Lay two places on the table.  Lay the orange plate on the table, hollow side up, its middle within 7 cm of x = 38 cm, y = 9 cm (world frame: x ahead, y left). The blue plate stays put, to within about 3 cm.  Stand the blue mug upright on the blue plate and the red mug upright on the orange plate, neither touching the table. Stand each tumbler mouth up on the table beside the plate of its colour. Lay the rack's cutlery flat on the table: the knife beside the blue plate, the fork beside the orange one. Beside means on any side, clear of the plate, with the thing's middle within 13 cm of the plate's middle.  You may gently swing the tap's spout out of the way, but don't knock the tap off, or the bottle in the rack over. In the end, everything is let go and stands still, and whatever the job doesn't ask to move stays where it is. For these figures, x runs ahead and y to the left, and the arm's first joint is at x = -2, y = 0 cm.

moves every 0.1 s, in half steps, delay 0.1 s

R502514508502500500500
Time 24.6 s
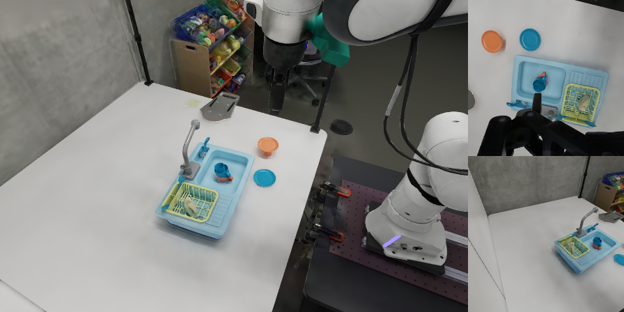C547 R523587373502598520483520403088e639525337

R504528518504500500500
R506554536508498500495
R506574554512498500495
R510602574518498500491
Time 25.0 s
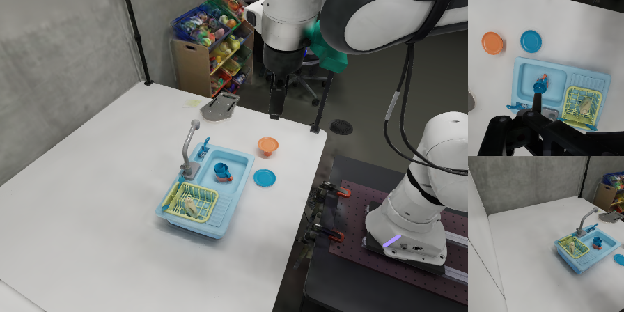C547 R524593376504598521484522404083e639525337

R514620588520496500495
R516636596522496500491
R516644598524496500500
R516646600524496500490
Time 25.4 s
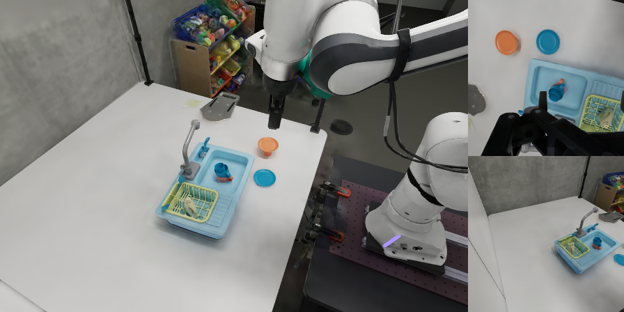C547 R526612389504595531486532406074e636524337

R516646598524496500495
R514646596522498500491
R512646594522498500495
R510646594520498500491
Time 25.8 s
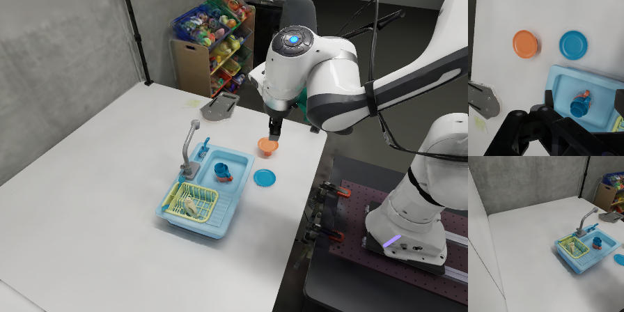C547 R530634403505590543489544411063e628523340

R508648592520496500495
R506652590520496500491
R502654588518498500495
R500658586516498500491
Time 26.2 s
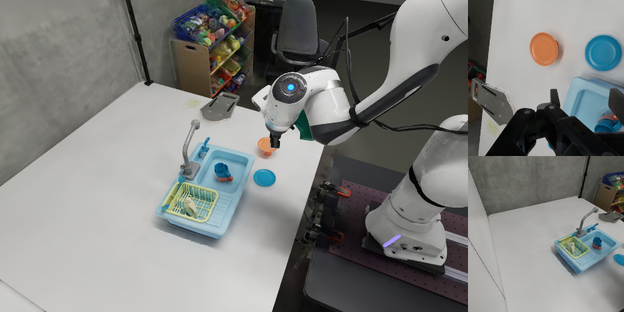C547 R534655418505583555492555417053e612524351

R494658590516498500495
R488658594516498502490
R486660600516498502495
R490654600516500500492
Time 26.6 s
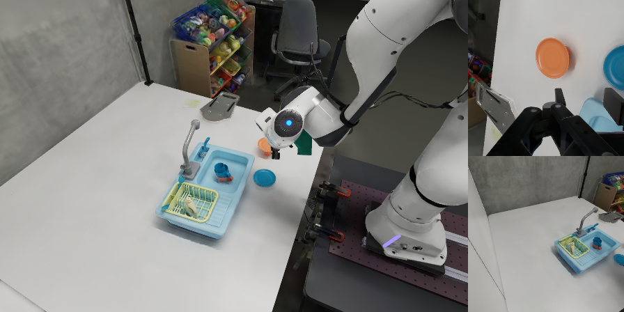C547 R537676429505577563495563423043e595530367

R490648598516500500500
R488628586516500500494
R488612576514500500500
R486584560512500502500
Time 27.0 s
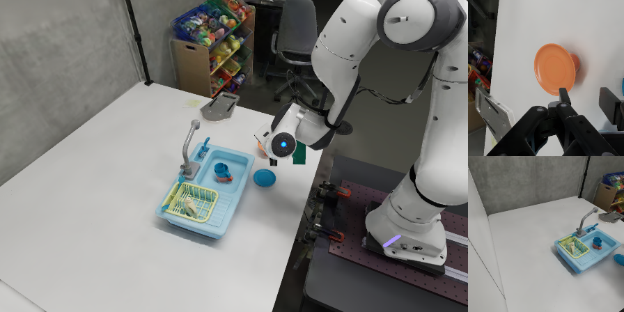C547 R538695440506572569496569428036e582542381

R486562550510500502500
R486536536506500502500
R486516526
R488504520
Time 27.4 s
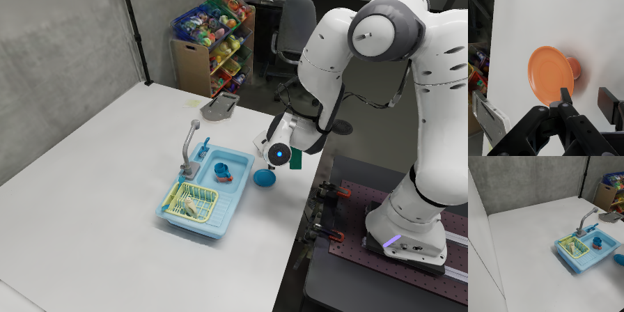C547 R538703444506571570496571429036e576549386

R490500518
R492500516
R494500514
R496502512
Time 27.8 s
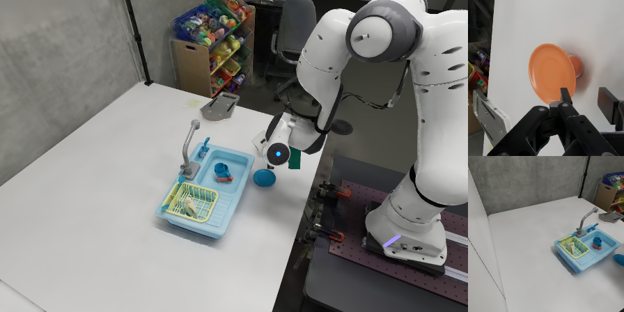C547 R537703446506570571496571430036e576549387

R496502508
R498504504
hold
hold
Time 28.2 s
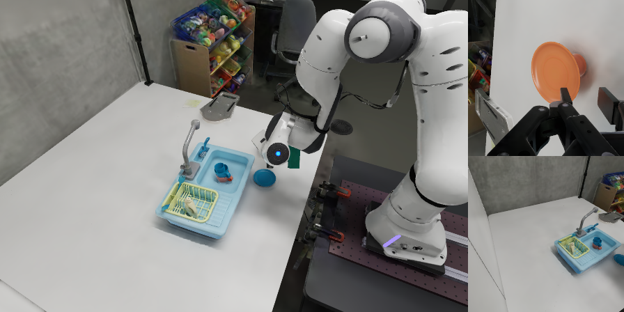C547 R537703447505570572496572430036e575550387

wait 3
R500508510
R502520520
R502534534
R504548544
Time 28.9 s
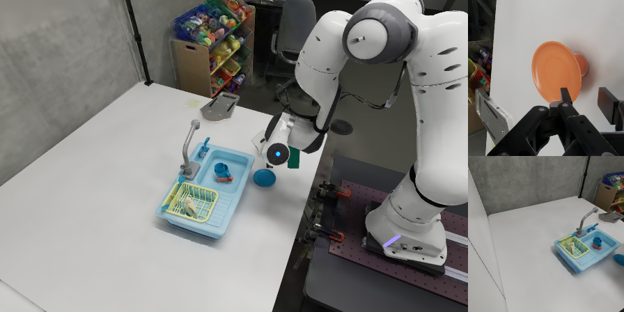C547 R537704449505569572496572431036e574552389

R504548542
R502544536
R500536526
R498528520
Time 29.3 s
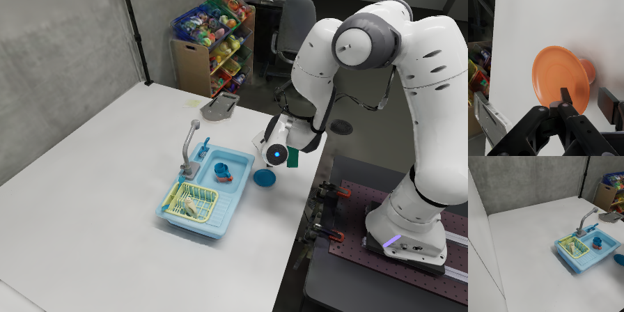C547 R538710455506568573496573432036e573557392

R496520510
R498512504
R498508500
R500504500
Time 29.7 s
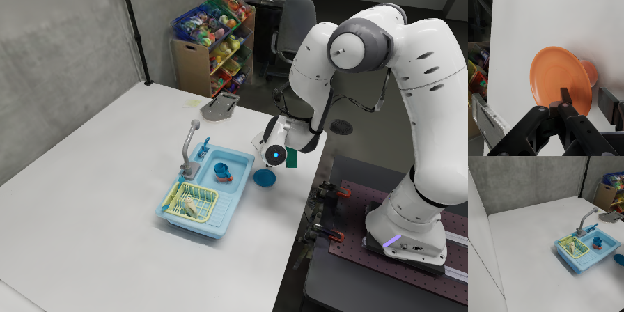C547 R537712456506568573496573432036e572559394

hold
hold
R500504498496500502464
R500504498496500502464
R498502498498500502467
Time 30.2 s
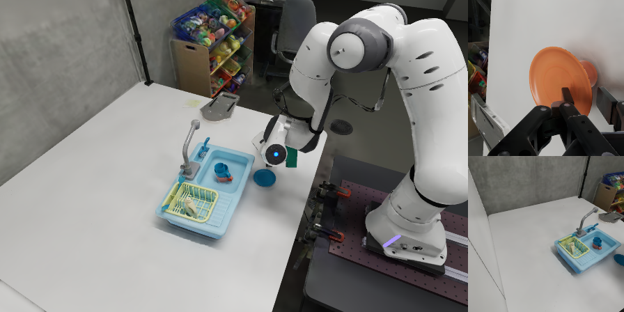C547 R537712456505569572496572431024e572559394

R498502498498500502476
R498500498500500500486
R498500498500500500494
R500502496500500500495
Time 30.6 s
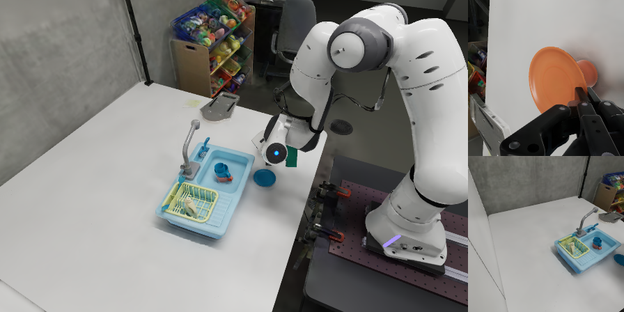C547 R537712457505569572495572431006e573559394

R500502496500500500495
R500486496
R500470496
R500444496
R502420494
R508418490
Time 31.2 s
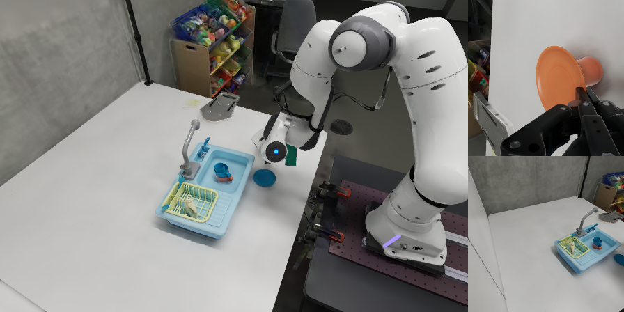C547 R535709458504569572494572431003e574556393

R514422488
R520442490
R522460490
R522474490498502494498
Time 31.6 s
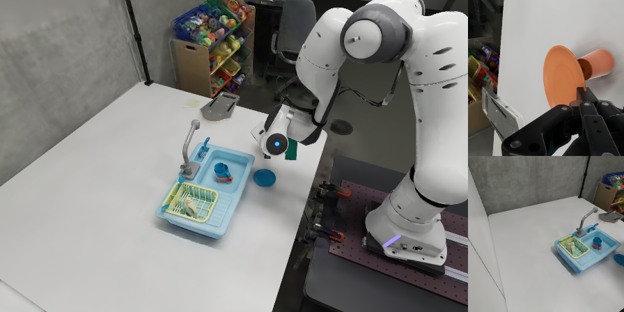C547 R535701457503569572494572431002e576551391

R520480492498502494498
R518482494
R512482496
R508486498
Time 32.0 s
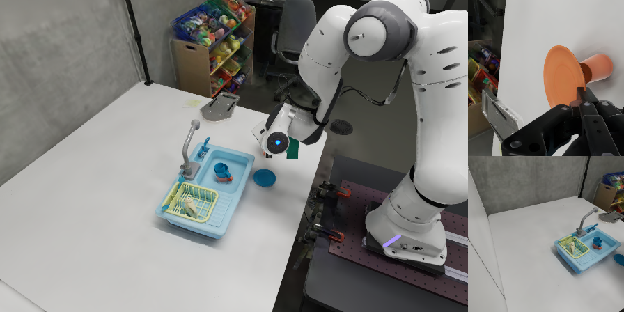C547 R537700456505570571495572430002e578550390

R504490498
hold
hold
R500504500
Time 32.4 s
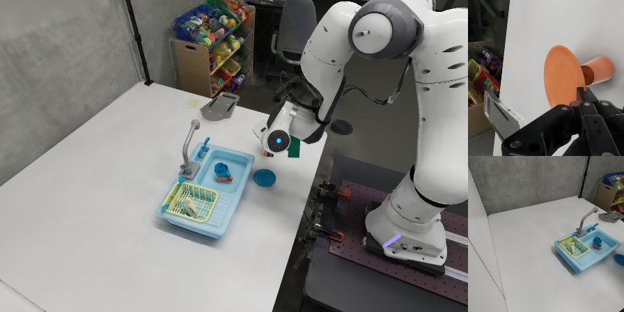C547 R537698456505570572495572430002e579548389

R498504502
R498504502
R498504502
R498504502
R498504502
R498504502
R498504502
R498504502
R498504502
R498504502
R498504502
R498504502
R498504502
R496502502
R496502502
hold
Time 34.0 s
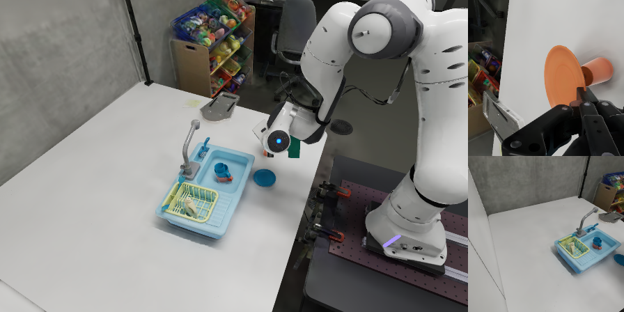C547 R537699456505570571495572430002e578549389

hold
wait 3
R504494484
R506488468
R514478436502502500498
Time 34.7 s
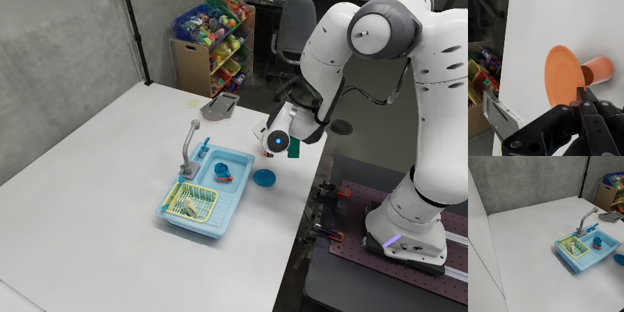C547 R537699456505570571496571430002e578548388

R522466406504504500498
R528450370506506500498
R532436348510508498498
R530432330512508498498
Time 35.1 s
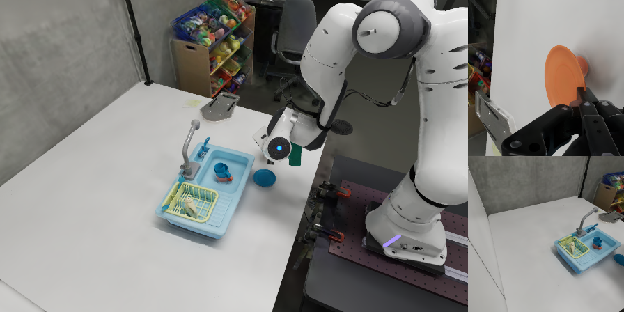C547 R537699440506572569494570429002e578545383

R530432324514508498498
R524442324514508498498
R520450328516510498498
R510464334516510498498
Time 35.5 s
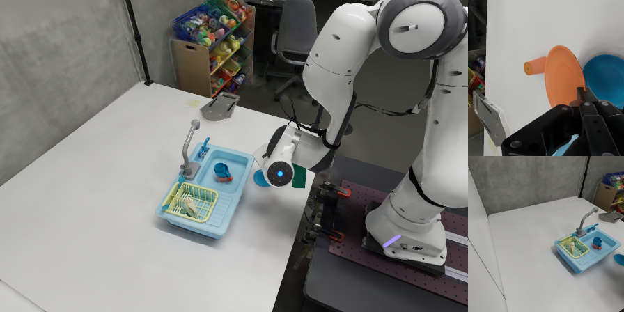C547 R537694412510570571491571430002e577540371

R502474340516510498498
R490490346514508498498
R480506350514508496498
R462530360514510496498
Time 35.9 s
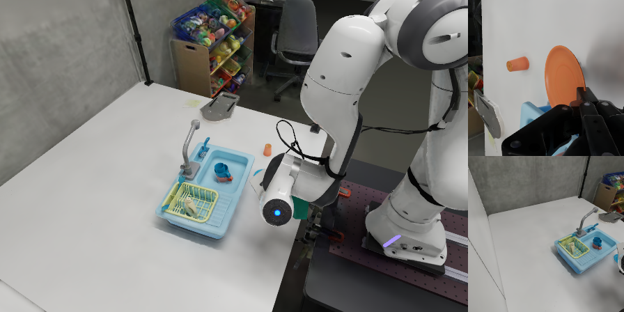C547 R534692385512568573489574433002e572541360

R448552366514512496498
R440574382514512496498
R438590398512512494498
R450596426512510494498
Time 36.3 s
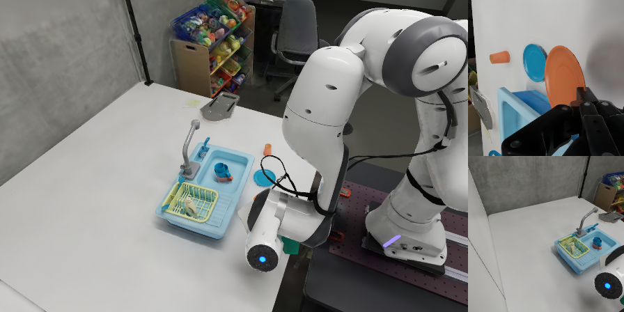C547 R524699364514566574486575436002e560551353

R462596450512510494498
R478590474510508496498
R488584492510506496498
R496564502510504496498
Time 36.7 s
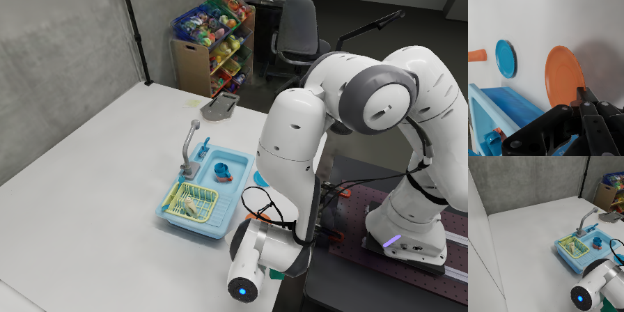C547 R519714356518565573485576436002e550565350

R498546508512502498498
R498528508512500500498
R498518510512498500498
R498506510512496500498
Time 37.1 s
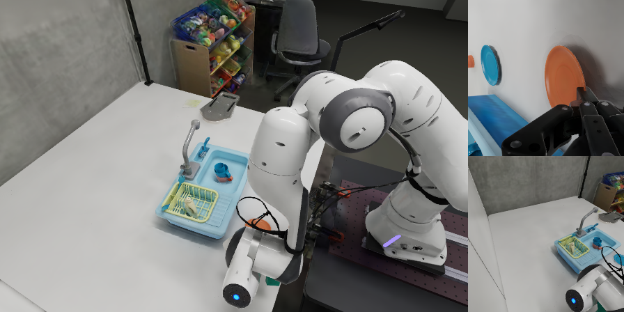C547 R519721356521564574485576437002e546572349

R498502508510496502498
R498502508508496502498
R500502508508496502498
R500502508506496500498
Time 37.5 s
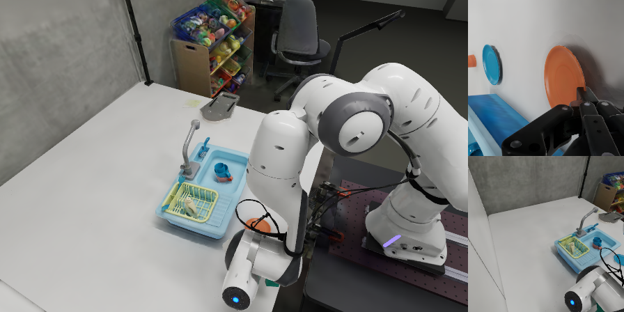C547 R519721356520564574485577438002e546573348

R500502508506496500498
R500500508506498500498
R500500506
R500498504504500500514
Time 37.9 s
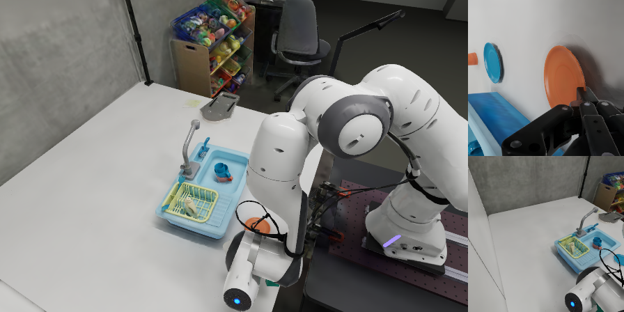C547 R519722357519562576485578439002e545574347

R500498502502500500514
R500498502502500500513
R500496502
R500494502
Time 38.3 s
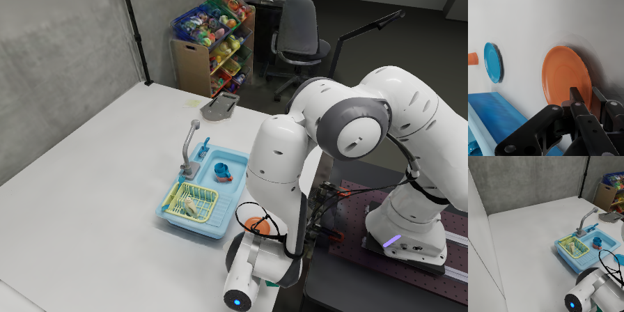C547 R519722357520562576485579440017e545575347

R500494500
R500494500
R500494500
R500496500
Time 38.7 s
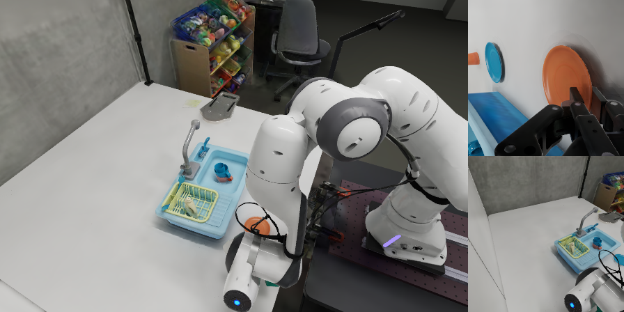C547 R519722357519561577485579440017e545575347

R500496500
R500496500
R500496500
R500496500
R500496500
R500496500
hold
hold
hold
hold
R504500500
R504500500
R504500500
R504500500
R504500500
R504500500
R504500500
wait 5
R496498484
R492496466
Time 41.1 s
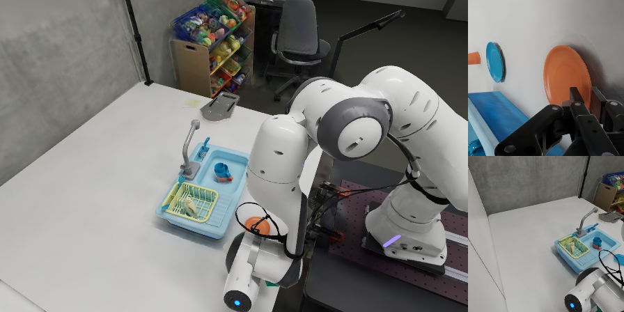C547 R519722357519561577486579440017e545574346

R488482452
R484470442
R482436448
R484408456
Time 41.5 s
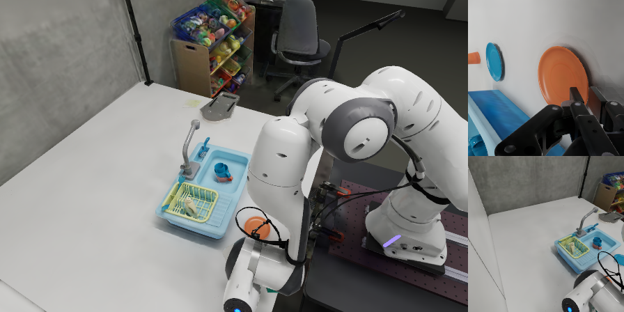C547 R518718350519561577485579440017e547571344

R498394482498504506500
R514390506496504510500
R546398550496508518511
R570408580494514526511
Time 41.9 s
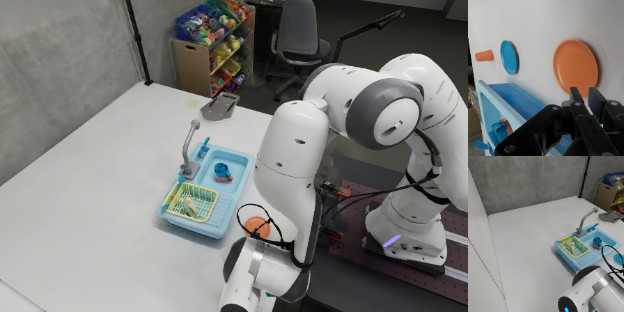C547 R517703348517561577481579442019e553560344

R590422608488520536517
R600430624486522542508
R600438640486522546515
R600444646486522548508
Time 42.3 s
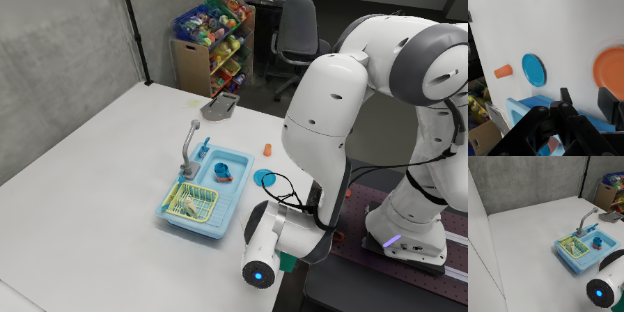C547 R530693366515567573460571442037e567544351

R594456648484522550514
R590464646484524550508
R580480646482526550513
R572492646482528550507
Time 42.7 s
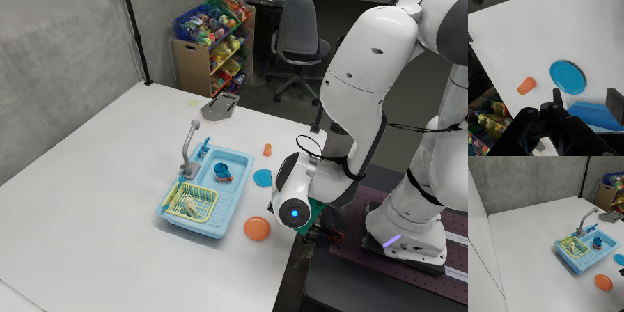C547 R543687390507573568437556446054e584532358

R552508648480528548514
R536522652480530544508
R514540654478528542509
R492554658478528540500
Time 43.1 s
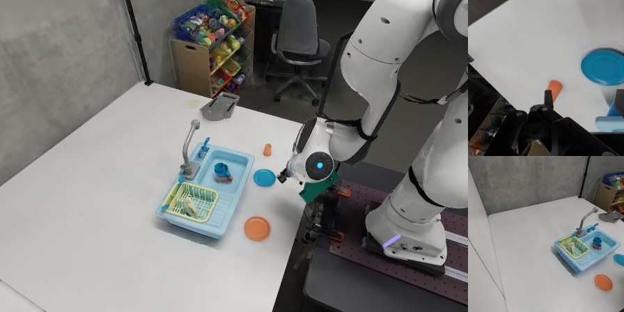C547 R552687414498579562418534453068e593530367

R470572660478526536500
R456590660478524532500
R444604652478522528500
R436612646478520526500
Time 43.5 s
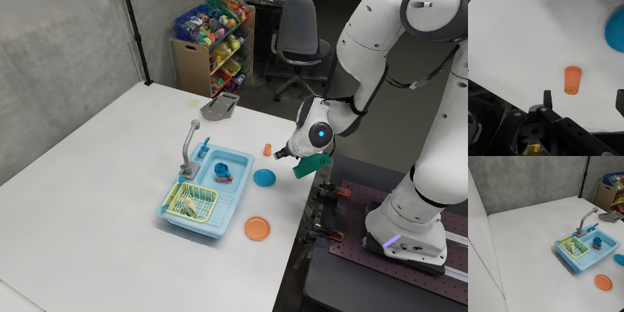C547 R550692438491581558408516464070e591537381

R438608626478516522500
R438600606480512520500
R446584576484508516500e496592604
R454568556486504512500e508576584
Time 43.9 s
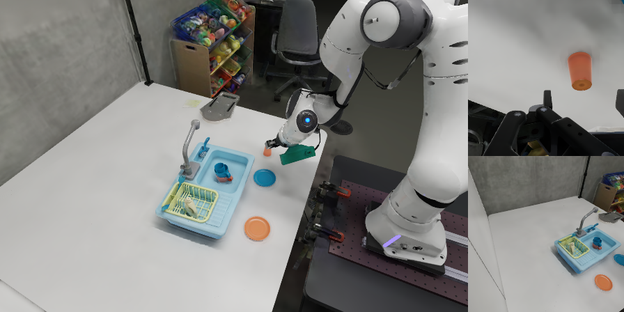C547 R544702455489584554404505472070e588547395

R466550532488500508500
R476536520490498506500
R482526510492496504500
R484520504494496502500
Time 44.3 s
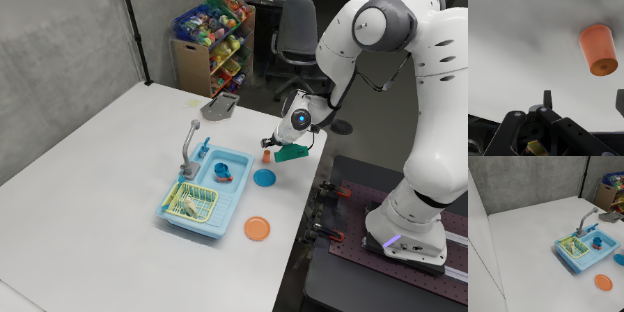C547 R541706459487585552403501474070e588553401

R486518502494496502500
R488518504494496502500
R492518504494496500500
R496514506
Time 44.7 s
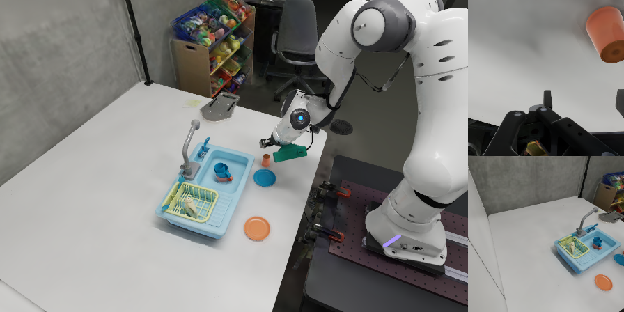C547 R540707459486585550404500473070e589554402

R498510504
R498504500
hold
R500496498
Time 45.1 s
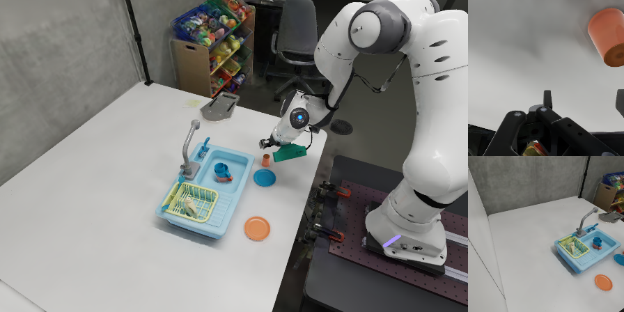C547 R539709460486586549404500472070e589555404

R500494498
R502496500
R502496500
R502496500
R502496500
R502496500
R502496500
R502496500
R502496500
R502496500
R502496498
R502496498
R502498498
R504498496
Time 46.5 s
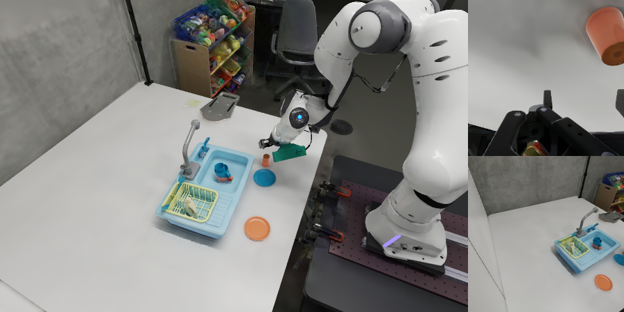C547 R539709460486586549404500472070e589555404

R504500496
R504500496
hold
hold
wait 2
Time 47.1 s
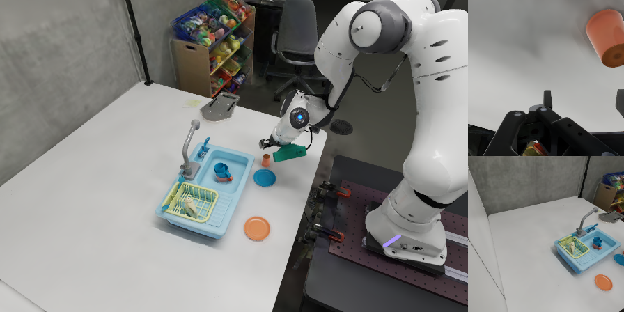C547 R539708459486586549404500472070e589554403

hold
R498488490500494500500
R498478480500488500500
R496472456500472500493
R494468436500460502493
R492490426500456502492e550482510
R494512426498458504500e558500530
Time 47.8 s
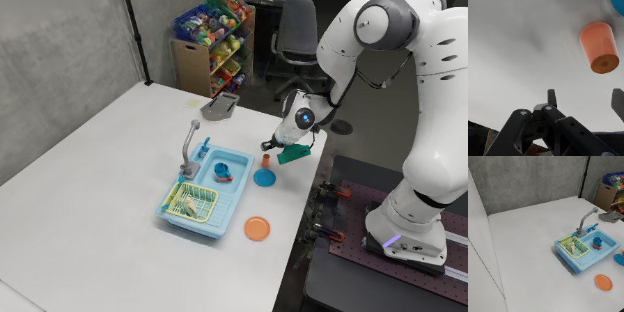C547 R538705451479586546410502456063e591552402

R498526446500470504500
R500534466502478504500
R494528484502486504500e536526538
R488522494502492504500e528524532
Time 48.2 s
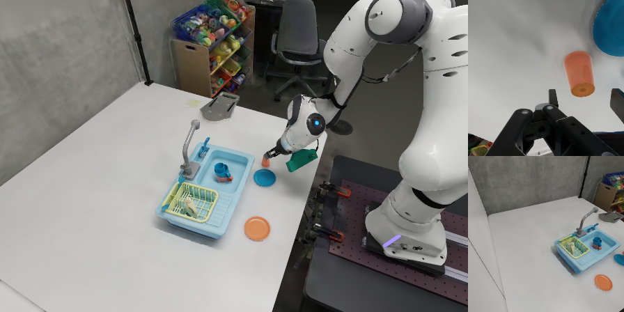C547 R540708443473586542417501444060e596551404

R486514502502494504500
R488510506
R488508508
R488508506
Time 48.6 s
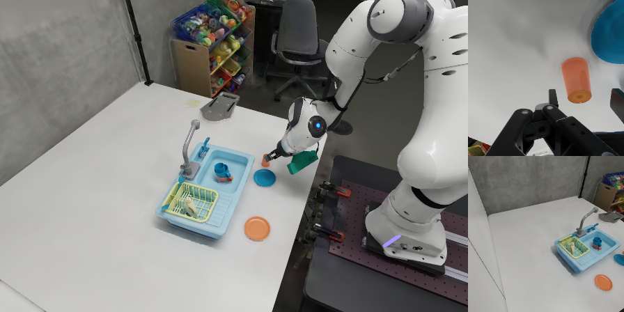C547 R539709443472586542418501443060e598553406

R490510506
R494508504
R494506504
R494504506
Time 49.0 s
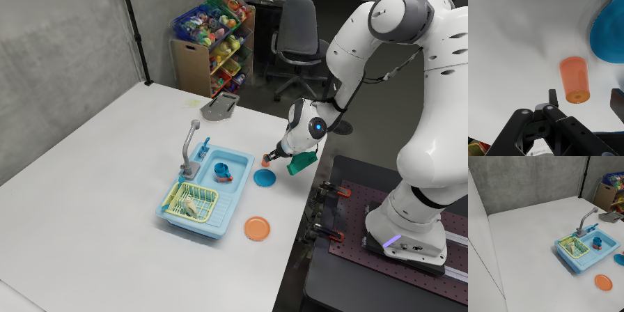C547 R539710443471586542418500442060e599554407

R494500506
R496500504
hold
hold
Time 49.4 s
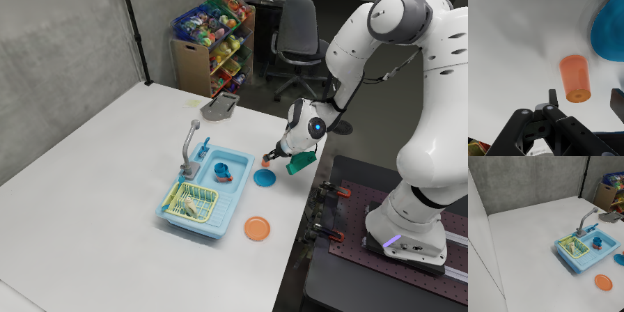C547 R538710444470585543418500442060e599555408

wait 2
R496512504
R492524510
R486540518
R482554524e504558542
R486554524e508558542
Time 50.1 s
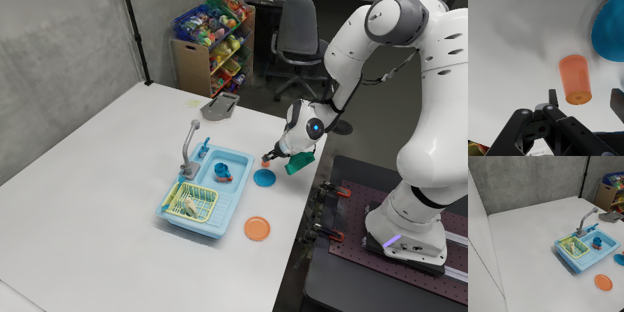C547 R536713445470585542419500442060e599558411

R488550522
R492540518
R492530516
R492518512
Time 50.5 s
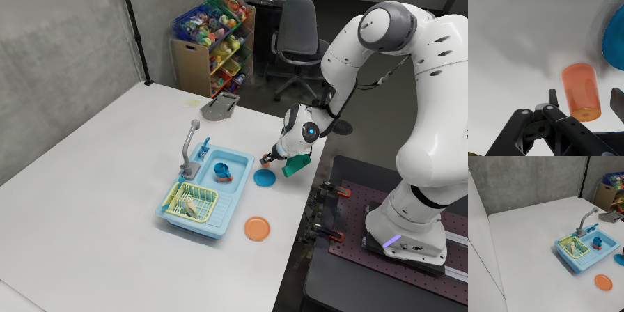C547 R535720448470586542419500441060e599564415

R494508508e512514512
R496504506e512508508
R500500504
R504502504
